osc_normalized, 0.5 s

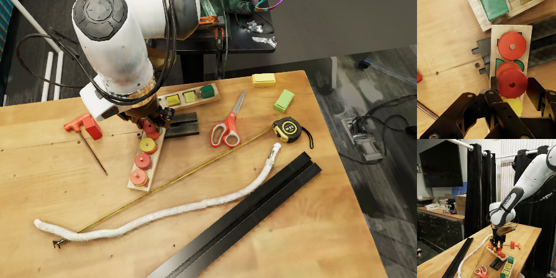R 549 -41 76, -9 -2 -100, 16 99 -4, 35. Camera 864 103 642, -45 0 -89, -2 100 1

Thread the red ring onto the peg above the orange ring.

[0.000, 0.001, -0.001, 0.000, 0.000, 0.000, 1.00]
